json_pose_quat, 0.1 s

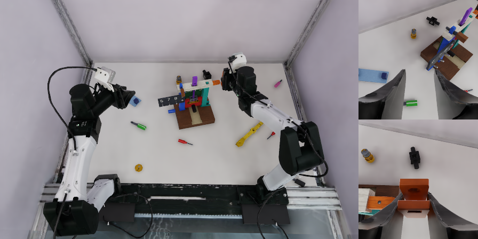R 467 -164 216, 92 24 -31, 26 -97 1, 29. L 319 232 319, 83 -55 -14, -53 -84 11, 35. Camera -185 27 990, 49 1 -87, 1 -100 -1
{"right": {"position": [0.467, -0.164, 0.216], "rotation": [0.070, -0.803, -0.108, -0.582], "gripper": 0.029}, "left": {"position": [0.319, 0.232, 0.319], "rotation": [0.224, 0.736, -0.177, 0.615], "gripper": 0.035}}

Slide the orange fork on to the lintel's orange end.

{"right": {"position": [0.467, -0.167, 0.235], "rotation": [0.067, -0.789, -0.095, -0.603], "gripper": 0.000}, "left": {"rotation": [0.223, 0.736, -0.178, 0.614]}}
